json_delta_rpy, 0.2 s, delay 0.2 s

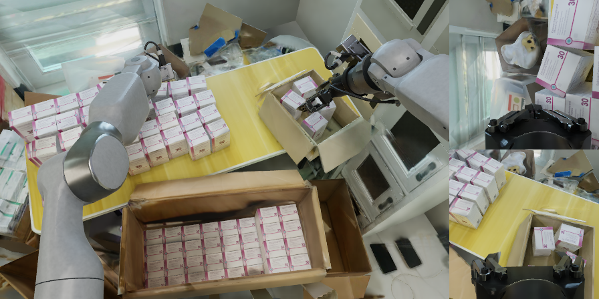R 667 -246 215, 35 35 -87, 70 -72 0, 83. L 835 258 94, 55 26 -79, -75 -25 -61, 0. Camera 119 8 997, 46 -2 -89, -5 -100 0

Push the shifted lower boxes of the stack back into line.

{"right": {"grip": 0.96}, "left": {"position": {"x": -1.4, "y": -0.9, "z": 0.1}}}
